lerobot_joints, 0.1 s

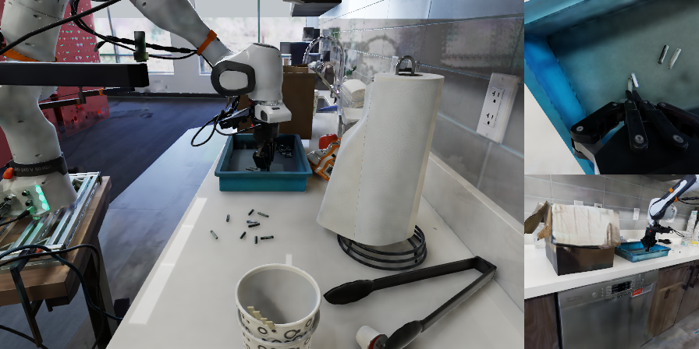R joints -9 26 -5 -111 4 138 18, 605 -144 16, 0 0 -100, 57 82 0, 6. Camera 383 -968 380, 23 89 -39, 97 -25 0
{"j1.pos": -9.1, "j2.pos": 25.8, "j3.pos": -4.7, "j4.pos": -111.4, "j5.pos": 3.8, "j6.pos": 138.2, "j7.pos": 18.1, "grip.pos": 6}

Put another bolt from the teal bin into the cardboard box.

{"j1.pos": -8.3, "j2.pos": 22.1, "j3.pos": -4.8, "j4.pos": -111.1, "j5.pos": 3.1, "j6.pos": 134.3, "j7.pos": 19.3, "grip.pos": 0}
